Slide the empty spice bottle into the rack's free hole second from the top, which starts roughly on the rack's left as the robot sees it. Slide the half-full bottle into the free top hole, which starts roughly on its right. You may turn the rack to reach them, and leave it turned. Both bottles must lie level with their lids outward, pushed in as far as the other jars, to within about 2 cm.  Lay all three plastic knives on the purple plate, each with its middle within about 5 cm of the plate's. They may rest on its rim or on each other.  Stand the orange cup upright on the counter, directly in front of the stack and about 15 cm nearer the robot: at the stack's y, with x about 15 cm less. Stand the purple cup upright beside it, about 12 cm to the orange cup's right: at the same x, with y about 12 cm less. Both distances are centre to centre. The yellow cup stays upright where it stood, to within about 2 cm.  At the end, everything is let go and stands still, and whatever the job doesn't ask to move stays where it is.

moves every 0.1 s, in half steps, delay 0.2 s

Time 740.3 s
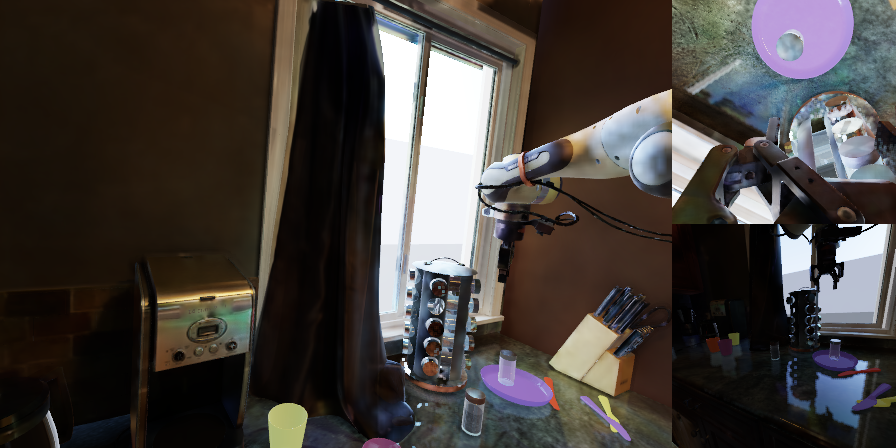C506 R628557479502600506442506418072e630480356

R515570521498538504500
R518576522498540504500
R519580524498542504500
R516570523498540504500
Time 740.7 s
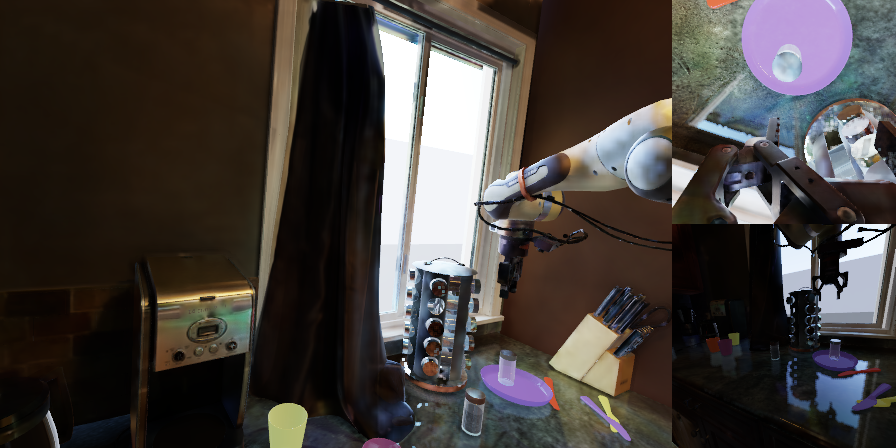C506 R632569479502600503428504431072e630482358

R517574525498538504500
R517578525499538503500
R515580526499538503500
R508558526499528503500
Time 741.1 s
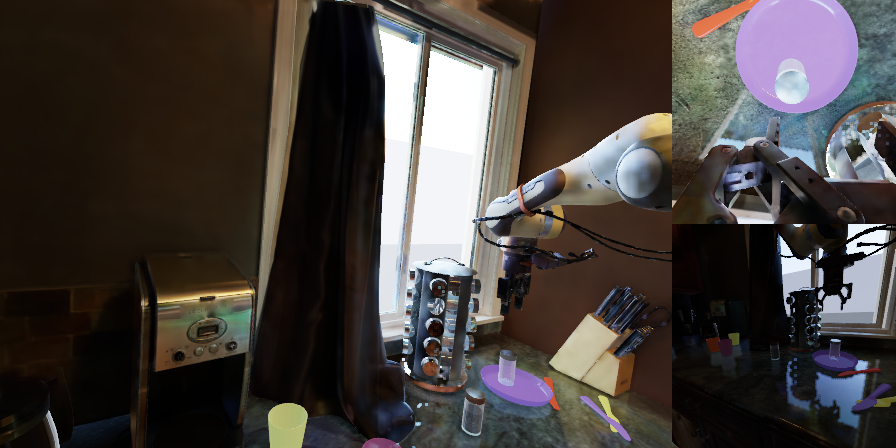C506 R637580479501600501416502445072e630484362

R503552525499518503500
R497546527501512502500
R495544525501510502500
R495542525501508502500
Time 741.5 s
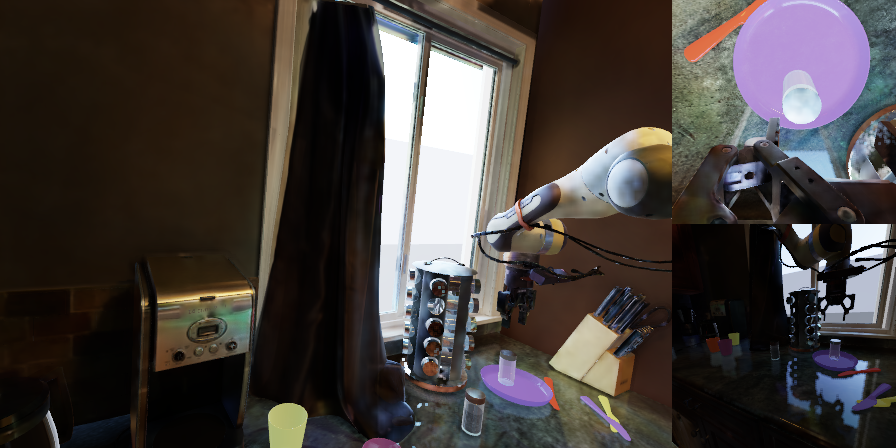C506 R639590479501600500411501455072e630487365

R494536523501508502500
R494530526501506502500
R494524526501506502500
R494522526501506502500
